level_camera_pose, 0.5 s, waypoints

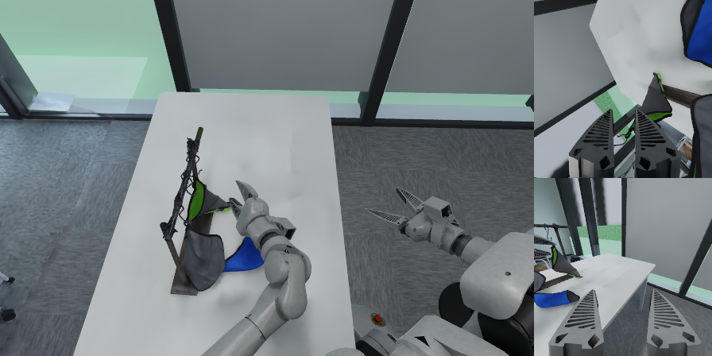R 350 890 592, -53 37 76, 82 0 57, 119. L -86 847 595, -40 36 84, -37 78 -51, 49. Camera 1107, 0 79 61, 100 0 0
R587722398447537576582500557119 L478712399460536584463578449049

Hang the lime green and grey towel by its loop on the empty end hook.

L478711399460536584463578449050
